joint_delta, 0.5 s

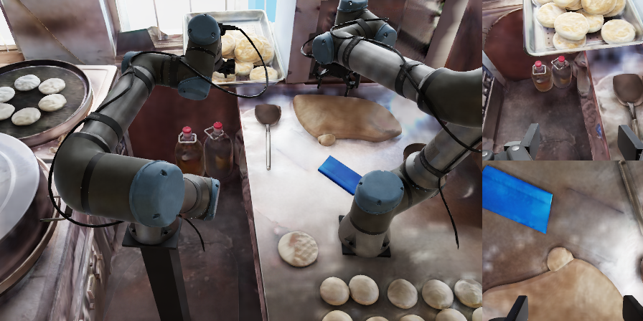R joints -57 -74 -117 -77 90 -127, 390 -217 241, 2 5 -100, 35 94 5, 86. L joints -98 -51 -131 -53 97 -8, 340 162 323, 60 2 -80, 2 -100 0, 76. Camera -788 1 1102, 70 5 -71, 7 -100 0

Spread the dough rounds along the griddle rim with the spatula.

R296533559411499510501 L191282424775701245474
